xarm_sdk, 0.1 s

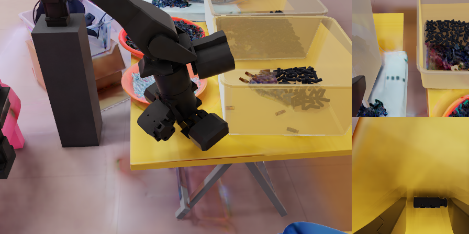R 371 -252 14, 24 17 -96, -55 84 1, 30. L 349 316 304, 79 2 -62, 2 -100 -1, 86. Camera 308 -787 499, 4 77 -64, 100 -6 0
right.set_servo_cartesian([371.1, -251.9, 13.9, 179.5, 17.2, -147.0])
right.set_gripper_position(293)
left.set_servo_cartesian([348.8, 315.9, 304.3, -178.7, -51.8, -0.1])
left.set_gripper_position(850)

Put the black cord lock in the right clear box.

right.set_servo_cartesian([371.0, -251.8, 12.0, 179.5, 17.2, -146.9])
right.set_gripper_position(217)
left.set_servo_cartesian([348.9, 315.9, 304.4, -178.7, -51.8, -0.2])
